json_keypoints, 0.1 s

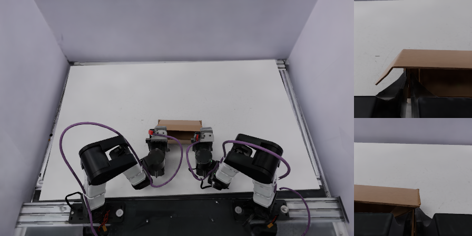R 297 -94 82, 100 -1 -5, -1 -100 2, 1. L 301 73 82, 100 -2 -5, -2 -100 0, 1. Camera -176 -4 969, 52 0 -85, -2 -100 -1
{"right": {"points": [177.7, -93.6, 88.1, 297.5, -83.7, 81.5, 297.4, -105.0, 81.8]}, "left": {"points": [181.0, 75.8, 87.0, 300.5, 62.1, 81.6, 301.1, 83.5, 81.6]}}

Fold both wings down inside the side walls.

{"right": {"points": [184.6, -94.2, 82.8, 304.6, -87.1, 75.8, 304.1, -107.1, 76.2]}, "left": {"points": [187.0, 74.9, 82.6, 306.7, 62.7, 77.1, 307.0, 82.7, 77.0]}}
